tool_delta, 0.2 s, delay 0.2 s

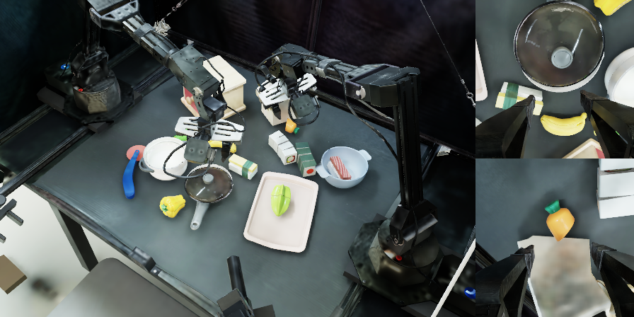R 148 831 916, 17 97 15, -90 21 -38, 55. L -56 795 715, 0 100 1, -98 0 21, 44. Camera 915, 0 75 67, 100 -1 0

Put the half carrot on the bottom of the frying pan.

R500500500500500500501 L514508500499501503501
